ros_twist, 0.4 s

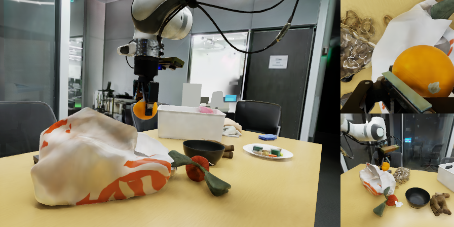R 638 -18 205, 1 -3 -100, -92 39 -2, 71. Camera 144 500 296, 59 -79 -12, -79 -61 8

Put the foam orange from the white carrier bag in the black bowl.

twist: {linear: {x: -0.056, y: -0.292, z: -0.010}, angular: {x: 0.00, y: 0.00, z: 0.58}}
gripper: {position: 0.031}
